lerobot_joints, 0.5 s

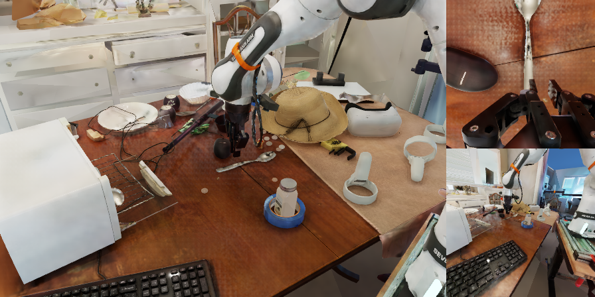R joints -2 33 -6 -110 11 142 -78, 618 -67 67, 0 7 -100, -89 46 4, 23. Camera 4 642 694, 57 -61 -55, -73 -68 0
{"j1.pos": -1.7, "j2.pos": 33.5, "j3.pos": -5.6, "j4.pos": -109.6, "j5.pos": 11.1, "j6.pos": 142.2, "j7.pos": -78.2, "grip.pos": 26}

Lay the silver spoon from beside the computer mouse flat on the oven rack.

{"j1.pos": -5.5, "j2.pos": 34.1, "j3.pos": -5.1, "j4.pos": -111.6, "j5.pos": 11.7, "j6.pos": 146.6, "j7.pos": -84.4, "grip.pos": 25}
